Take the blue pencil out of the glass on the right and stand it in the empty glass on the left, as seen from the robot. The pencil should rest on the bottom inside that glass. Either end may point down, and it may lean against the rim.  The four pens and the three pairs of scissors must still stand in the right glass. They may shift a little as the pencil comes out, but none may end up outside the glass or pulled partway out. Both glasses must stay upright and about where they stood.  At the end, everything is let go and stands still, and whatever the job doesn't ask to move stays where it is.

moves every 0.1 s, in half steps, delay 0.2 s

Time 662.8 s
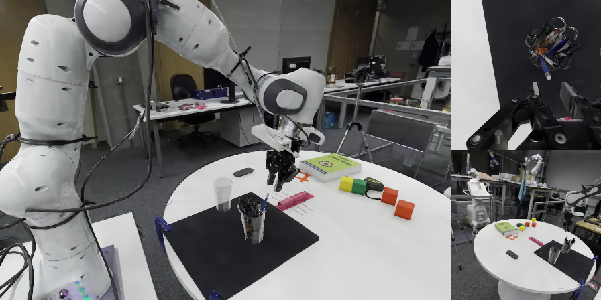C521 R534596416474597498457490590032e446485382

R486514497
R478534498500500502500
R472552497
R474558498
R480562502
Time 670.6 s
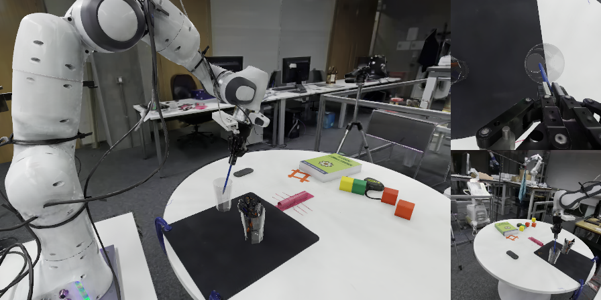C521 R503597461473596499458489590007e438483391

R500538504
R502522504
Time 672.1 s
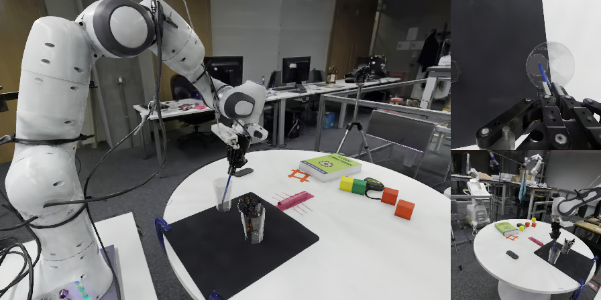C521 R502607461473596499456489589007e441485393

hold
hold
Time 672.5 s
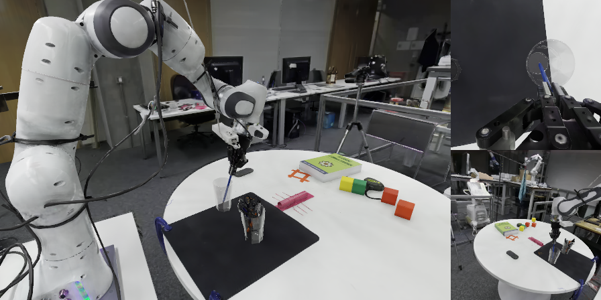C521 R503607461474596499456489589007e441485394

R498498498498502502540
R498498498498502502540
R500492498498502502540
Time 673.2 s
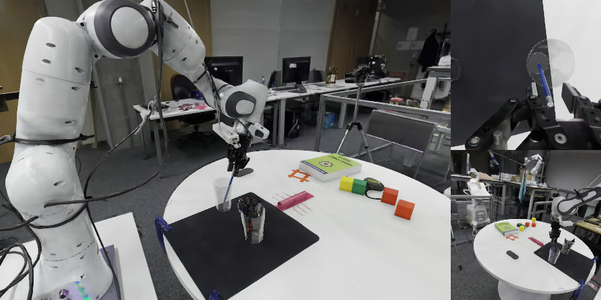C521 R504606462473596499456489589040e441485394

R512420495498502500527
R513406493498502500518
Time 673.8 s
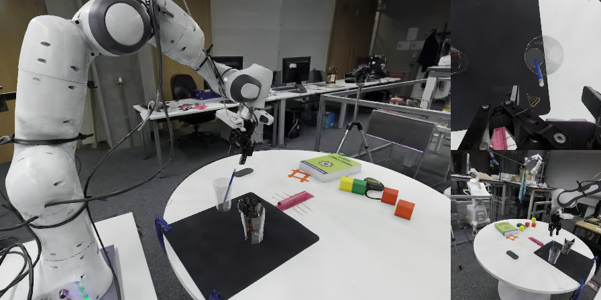C521 R507592463473596499456489589081e439484392

R497480488
R497490488
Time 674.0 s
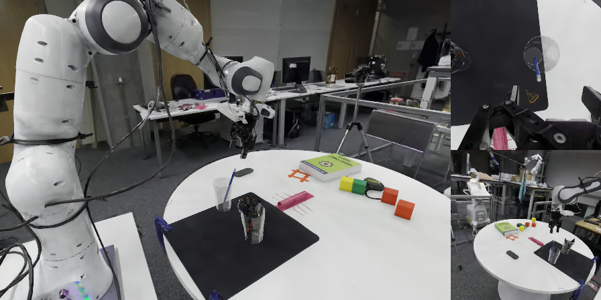C521 R508588463473596499456488589081e439483392

R497492486
R497492488
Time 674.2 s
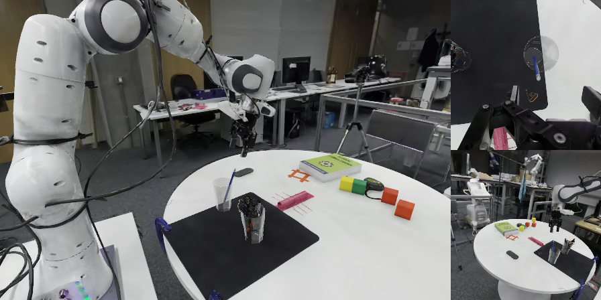C521 R508587463473596499456488589081e439483392

R497492488
R497492488
R497494490
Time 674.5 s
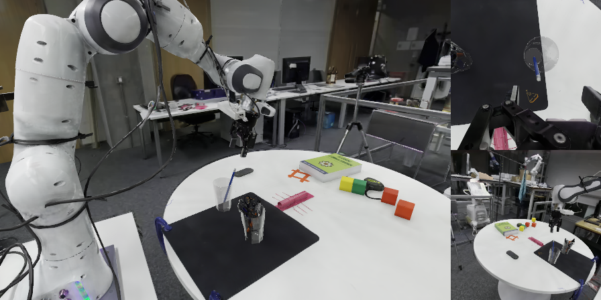C521 R508587463473596499456488589081e439483391

R497494492
R497498494
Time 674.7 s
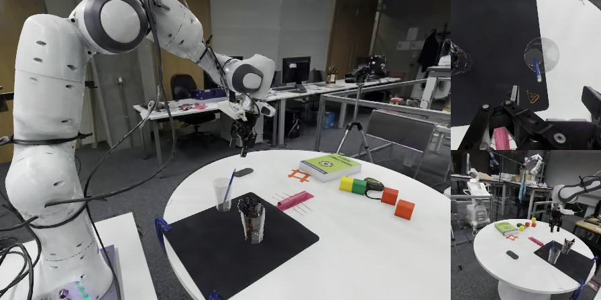C521 R508586462472596499457489589081e438483391

R496502496
R496504498
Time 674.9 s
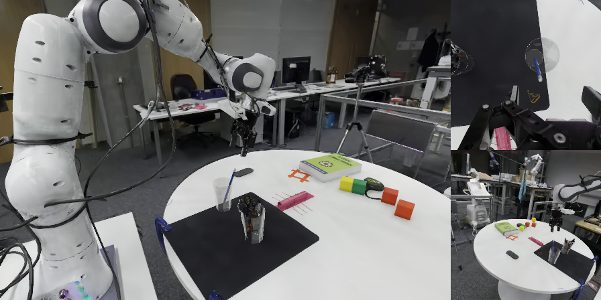C521 R508586462473596499457489590081e438483391

R496504498
R498504498
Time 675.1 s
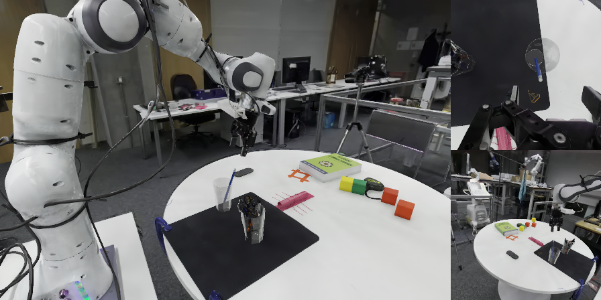C521 R508586462473596498457489590081e438483391

hold
hold
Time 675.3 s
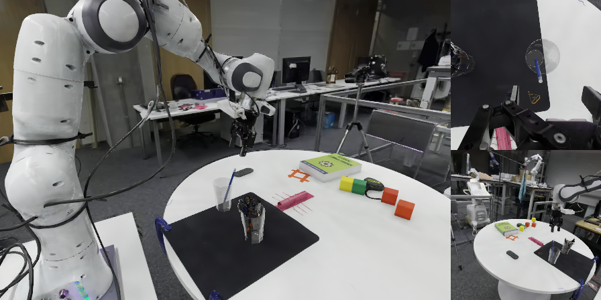C521 R507586462473596498457490590081e438483391

hold
hold
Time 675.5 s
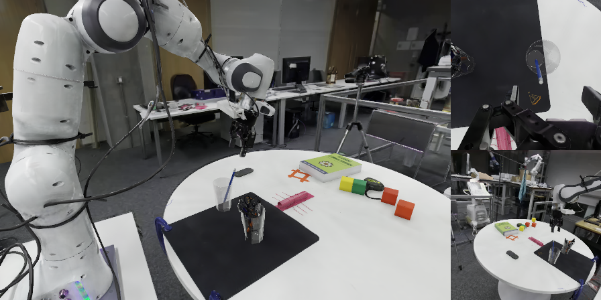C521 R507586461472596498457490590081e438483391

hold
hold
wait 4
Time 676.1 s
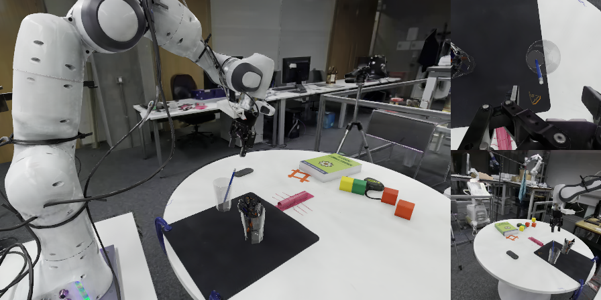C521 R507586461473596498457490590081e438483391

hold
hold
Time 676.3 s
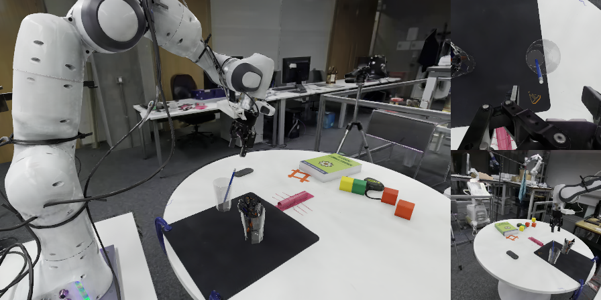C521 R507586462473596498457490590081e438483391

hold
hold
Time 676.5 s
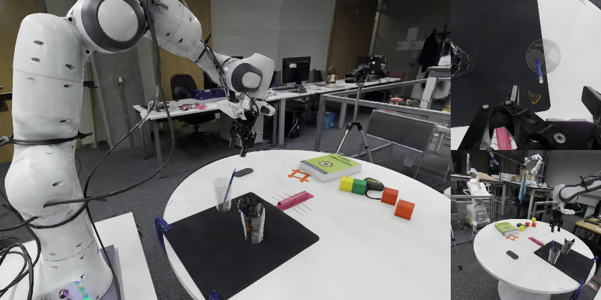C521 R508586462473596498457490590081e438483391

hold
hold
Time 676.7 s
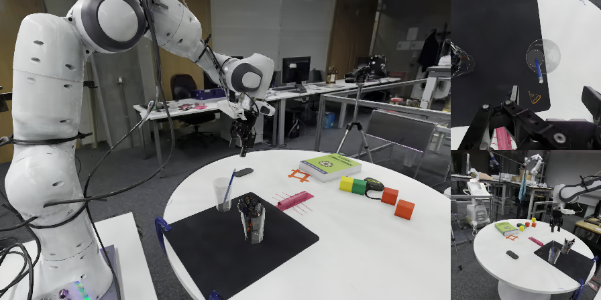C521 R508586462473596498457490590081e438483391

hold
hold
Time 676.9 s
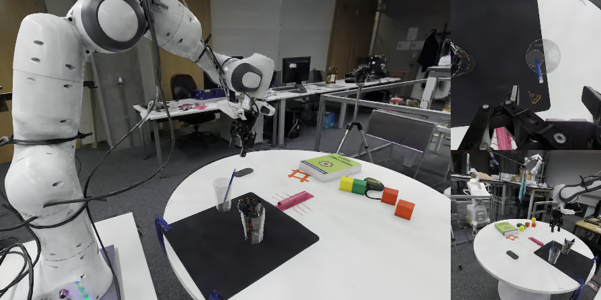C521 R508586462473596498457490590081e438483391

hold
hold
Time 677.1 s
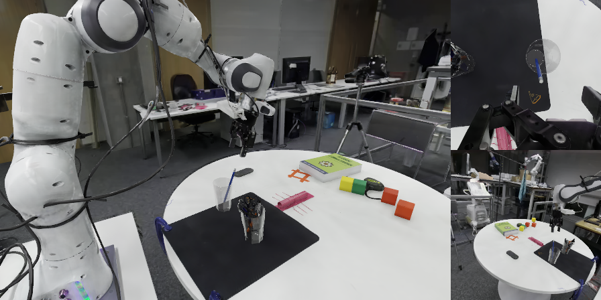C521 R508586462473596498457490590081e438483391

hold
hold
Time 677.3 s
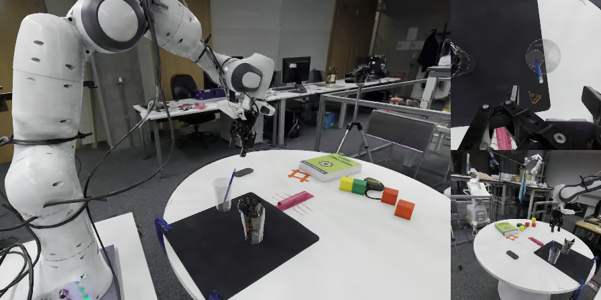C521 R508586462473596498457490590081e438483391

done
